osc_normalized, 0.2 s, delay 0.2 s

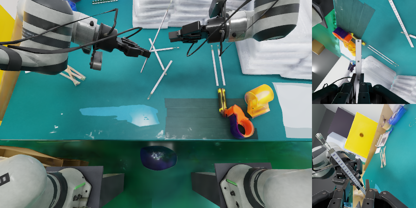R 488 -69 279, 3 98 -20, 43 -19 -88, 32. L 445 27 246, -4 -87 -49, 83 24 -49, 10. Camera 67 -1 704, 37 -1 -93, -2 -100 0

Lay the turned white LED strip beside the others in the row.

[0.004, 0.064, 0.002, 0.033, -0.014, 0.004, 0.28, 0.004, 0.009, 0.000, -0.286, 0.275, 0.052, 1.00]
